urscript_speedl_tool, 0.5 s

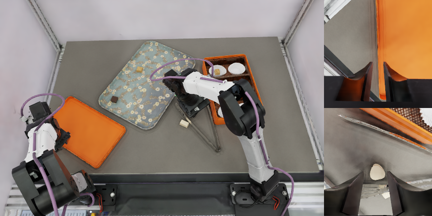R 90 926 510, 38 90 22, 51 -1 -86, 49. L -426 896 351, -35 91 21, 54 1 84, 23. Camera 951, -3 87 49, 100 4 0

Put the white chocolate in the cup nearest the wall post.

speedl(in_tool([0.000, 0.000, 0.001, 0.00, 0.00, 0.00]), a=5) # right
rq_move(120) # right
speedl(in_tool([0.000, 0.000, 0.000, 0.00, 0.00, 0.00]), a=5) # left
rq_move(194) # left
